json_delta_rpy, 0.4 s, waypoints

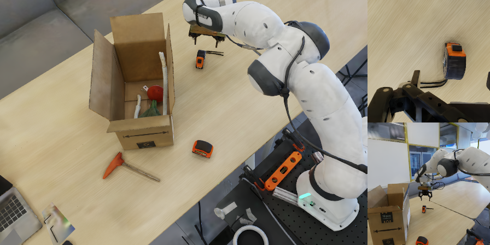R 715 -99 134, -6 8 -99, 77 64 1, 84. Camera 58 554 1228, 35 -28 -89, -64 -77 -1

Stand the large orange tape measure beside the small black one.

{"arm": {"position": {"x": 18.0, "y": 6.5, "z": -31.3}, "rotation": {"roll": 1.6, "pitch": 2.0, "yaw": 1.5}}}
